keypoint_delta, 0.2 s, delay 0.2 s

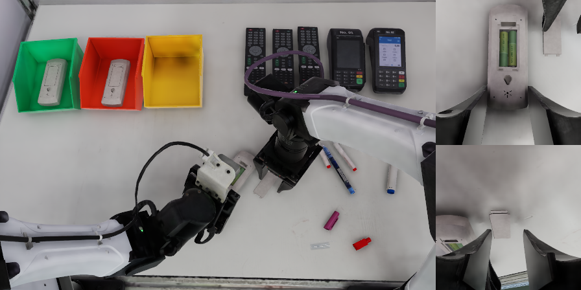R 89 678 234, 1 100 0, 78 0 -62, 40. L -24 684 202, 49 56 67, 80 1 -60, 49. Camera 703, -3 91 42, 100 4 0

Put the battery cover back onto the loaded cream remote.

R496490499488498506497502503 L500500500482504510511504487
